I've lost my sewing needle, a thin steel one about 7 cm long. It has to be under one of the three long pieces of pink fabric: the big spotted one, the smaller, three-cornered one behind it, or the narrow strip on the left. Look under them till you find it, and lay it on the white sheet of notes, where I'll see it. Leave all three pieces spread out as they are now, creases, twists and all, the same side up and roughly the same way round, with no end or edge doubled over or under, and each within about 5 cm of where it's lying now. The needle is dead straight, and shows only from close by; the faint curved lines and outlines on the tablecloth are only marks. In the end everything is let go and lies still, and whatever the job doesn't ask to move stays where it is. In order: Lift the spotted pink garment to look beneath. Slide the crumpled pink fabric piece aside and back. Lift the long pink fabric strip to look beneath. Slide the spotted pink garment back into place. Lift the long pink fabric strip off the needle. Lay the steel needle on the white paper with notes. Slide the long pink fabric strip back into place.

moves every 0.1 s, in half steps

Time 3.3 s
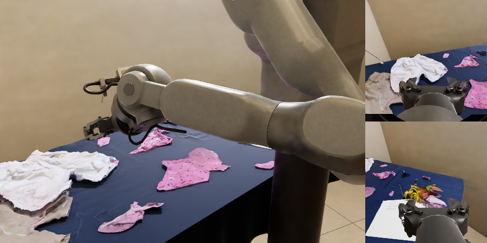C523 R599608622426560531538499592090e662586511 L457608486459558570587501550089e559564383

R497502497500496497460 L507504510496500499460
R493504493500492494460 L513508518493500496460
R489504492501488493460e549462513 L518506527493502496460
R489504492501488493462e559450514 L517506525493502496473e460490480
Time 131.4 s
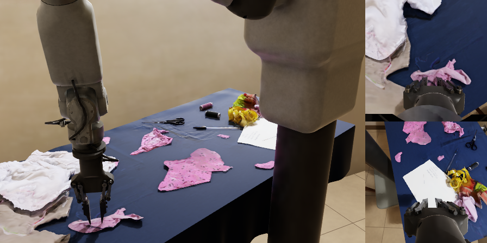C523 R594620600467592481450500587023e689520563 L452654464500600499599500515026e451497433

L501494499
L501496499
hold
L510498501499492499500
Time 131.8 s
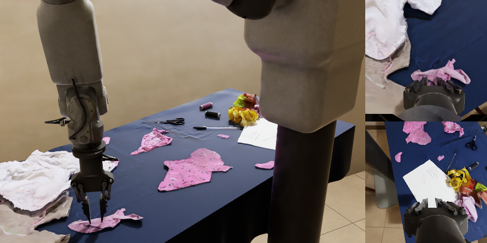C523 R594620600467592481450500587023e689520563 L453653464500600499599501516026e451496432

L518500504499484499500
L525500508500480500500
L528502506500480500500
L530502504501480499500
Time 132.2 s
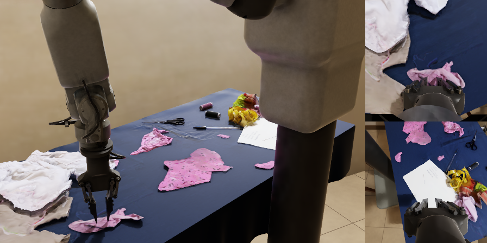C523 R594620600467592481450500587023e689520563 L456653465499600499595501530026e452498430

L528500506501480499500
L530500504501480499500e499502501
L530500507501480499500e497502506
L528502503499482499500
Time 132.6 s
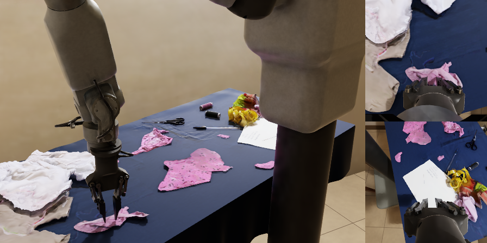C523 R594620600467592481450500587023e689520563 L461653466499600499590501544025e452499428

L530502504500480497500
L530500504500482497500
L525500503501484499500
L523500503501488499500
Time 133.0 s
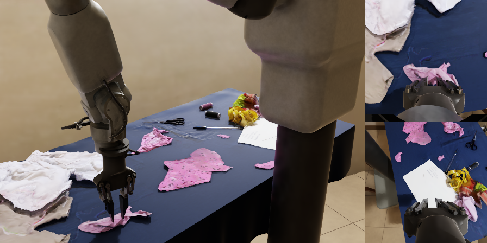C523 R594620600467592481450500587023e689520563 L465653467499600499584501555025e452501427

L516500501501494499500
L513500501500494497500
L513500501499490499500
L514500503500490500500
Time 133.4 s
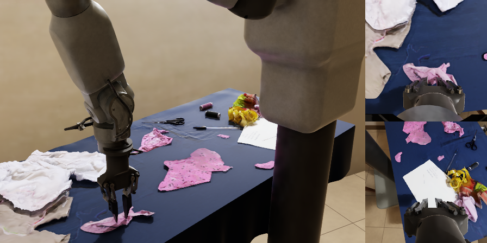C523 R594620600467592481450500587023e689520563 L467653467500600499580501559025e452502426

L516502504500490500500
L513502501500494500500
L510500501
L508500500
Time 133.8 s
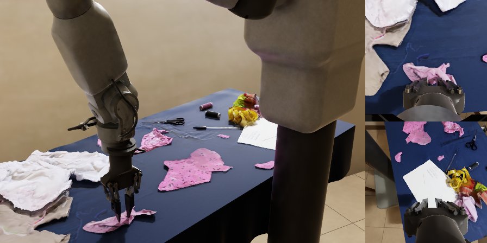C523 R594620600467592481450500587023e689520563 L468653468499600499578501562025e452502426

L506500500
L504500499
L500500500
hold
hold
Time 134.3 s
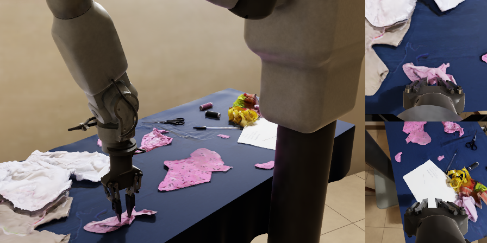C523 R594620600467592481450500587023e689520563 L468653468500600499578501562025e452502425

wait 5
L506500503500492500500
L511500506500484500500
L517500508500480500500
L523500508500480500500
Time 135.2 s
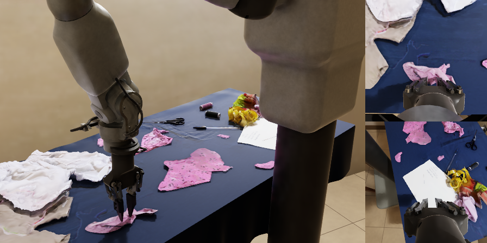C523 R594620600467592481450500587023e689520563 L469653468499600498570502571025e452503425

L523500508501482499500
L521500507501486499500
L516500504500488500500
L516500504501488499500
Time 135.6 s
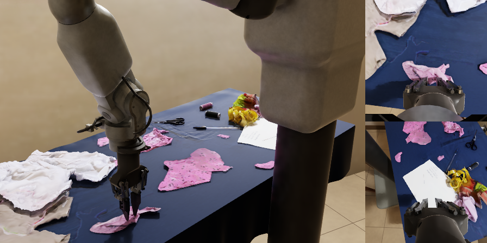C523 R594620600467592481450500587023e689520563 L472653469499600499562502578025e452505424

L516500507501488499500
L516500507500488500500
L513500504500494500500
L507500501
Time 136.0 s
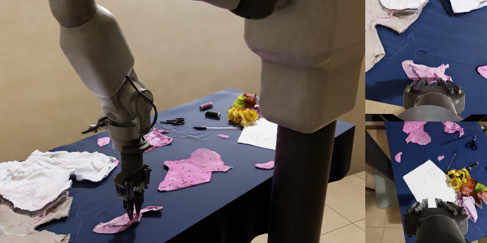C523 R594620600467592481450500587023e689520563 L474653470499600499557502582025e452506423

L504500501
L504502501
L500500500
hold
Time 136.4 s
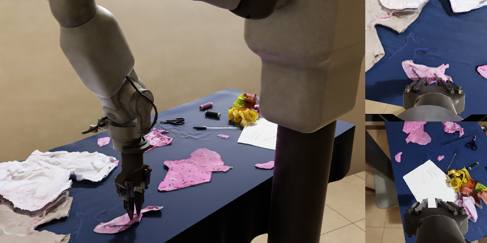C523 R594620600467592481450500587023e689520563 L474653470500600499557501582025e452506423

hold
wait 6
L500476500
L500450500
L492436503500504500500
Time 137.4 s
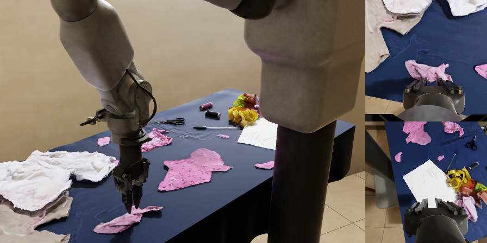C523 R594620600467592481450500587023e689520563 L473647469499600498558502582025e455503418

L483436500501508499500
L456442496503520500500
L436448490503528500500
L421448486501530501500
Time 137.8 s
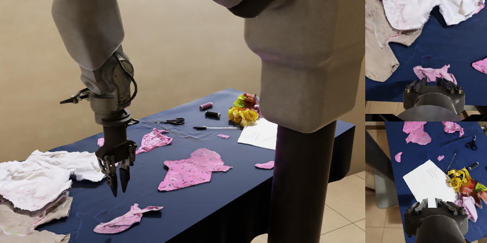C523 R594620600467592481450500587023e689520563 L464635468501600500571500571025e460494411

L417450484501530504500
L448470490500516503500e507442530
L480490494e499464533
L500502494
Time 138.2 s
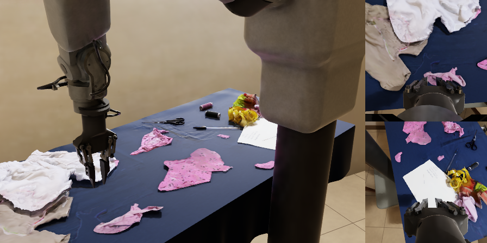C523 R594620600467592481450500587023e689520563 L455630467499600500578501563025e462485414

L503504497
L503502500
hold
hold
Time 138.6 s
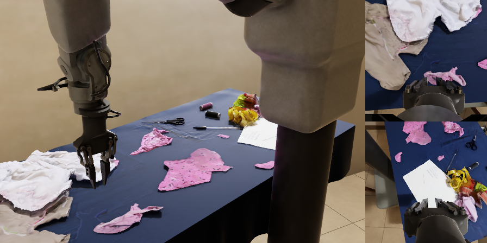C523 R594620600467592481450500587023e689520563 L456631466500600500578501563025e462485414

hold
hold
hold
hold
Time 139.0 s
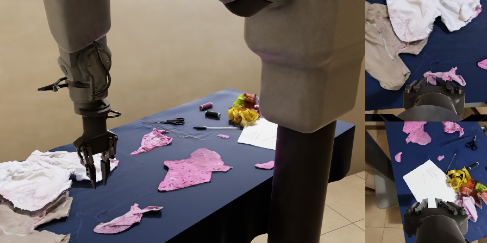C523 R594620600467592481450500587023e689520563 L456631466500600500578500563025e462485414

hold
hold
hold
hold
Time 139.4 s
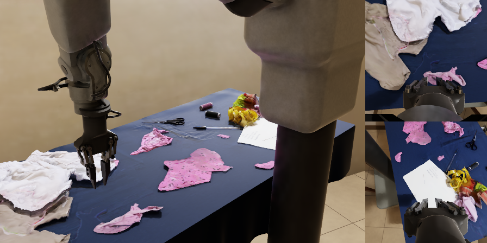C523 R594620600467592481450500587023e689520563 L456631466500600500578500563025e462485414

hold
hold
hold
hold
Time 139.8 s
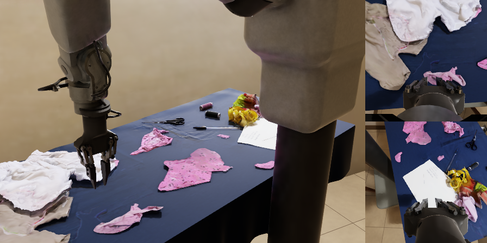C523 R594620600467592481450500587023e689520563 L456631466500600500578500563025e462485414

done
